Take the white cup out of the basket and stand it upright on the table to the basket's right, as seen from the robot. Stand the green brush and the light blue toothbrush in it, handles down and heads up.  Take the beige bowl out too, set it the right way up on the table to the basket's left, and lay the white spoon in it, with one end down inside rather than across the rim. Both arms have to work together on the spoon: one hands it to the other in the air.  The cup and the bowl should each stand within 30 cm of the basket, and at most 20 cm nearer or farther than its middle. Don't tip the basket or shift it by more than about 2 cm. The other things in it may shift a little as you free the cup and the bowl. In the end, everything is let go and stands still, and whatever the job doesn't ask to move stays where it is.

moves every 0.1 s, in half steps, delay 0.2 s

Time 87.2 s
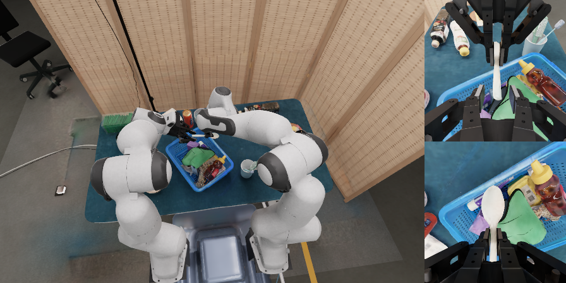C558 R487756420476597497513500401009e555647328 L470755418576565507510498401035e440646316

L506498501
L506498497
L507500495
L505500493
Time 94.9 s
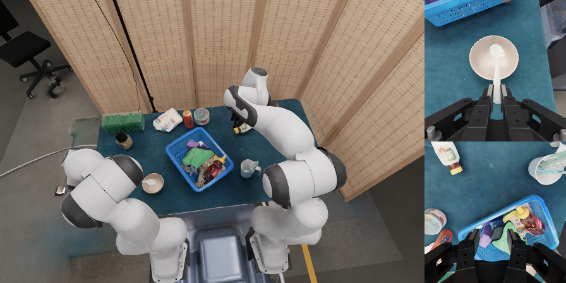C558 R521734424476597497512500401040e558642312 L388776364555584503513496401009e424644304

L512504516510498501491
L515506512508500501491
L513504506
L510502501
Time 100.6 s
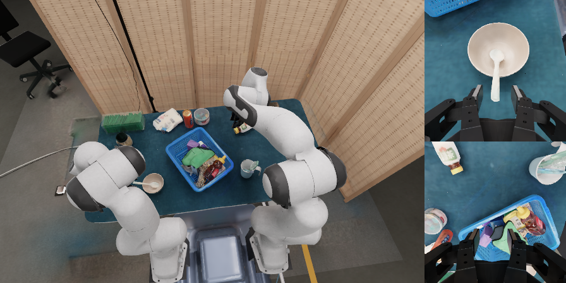C558 R521734425476597497513500401040e558643312 L390789365555583508513501401040e422648315

L449340492
L459344493
L473382493494498501500
L483418490490498501500
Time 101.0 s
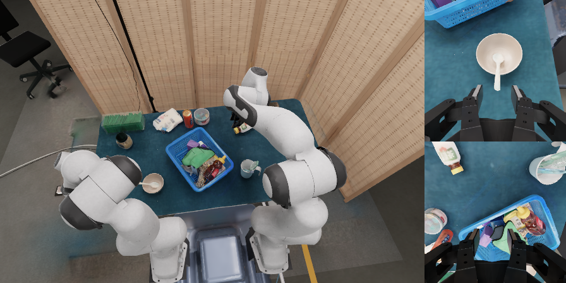C558 R521734425476597497513500401040e558643312 L384773365555583509512503401040e423644303

L487460490488500502500
L489486489486500502500
L489500489486502502500
L489502489486502502500
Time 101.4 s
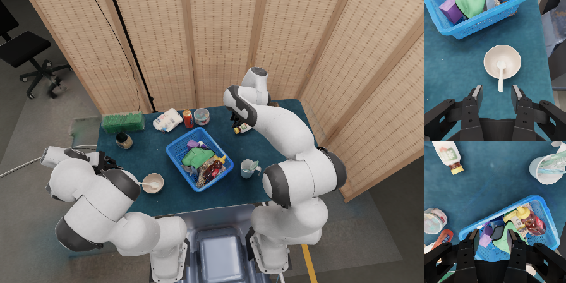C558 R521734425476597497513500401040e558643312 L382757365555582513514506401040e425642291

L487502488486502502500
L487502490486500502500
L487502494488500502500
L488502499492500503500
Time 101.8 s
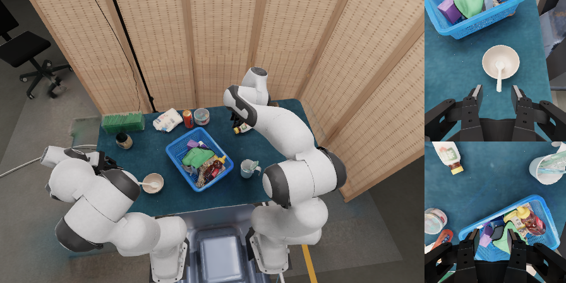C558 R521734425476597497513500401040e558643312 L382757364555582511513505401040e425642291

L492504501494500501500
L496504501
L500504502
hold
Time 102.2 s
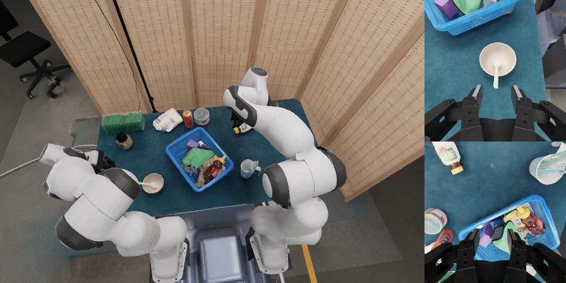C558 R521734425476597497513500401040e558643312 L380756363555583508514501401040e425642292

hold
hold
hold
hold
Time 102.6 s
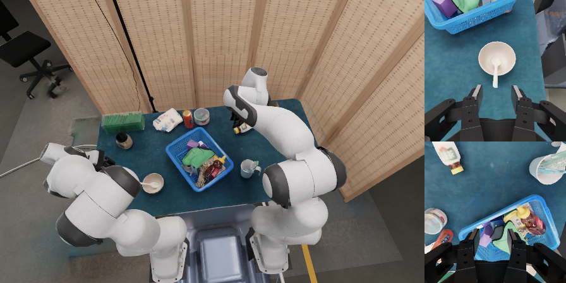C558 R521734425476597497513500401040e558643312 L380757364555584507513500401040e425643293

hold
hold
hold
hold
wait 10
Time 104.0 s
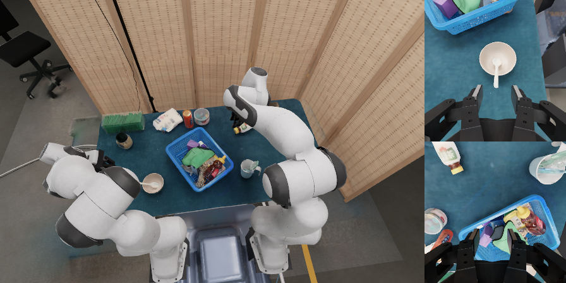C558 R521734425476597497512500401040e558643312 L380756364554584507513500401040e425643293

done
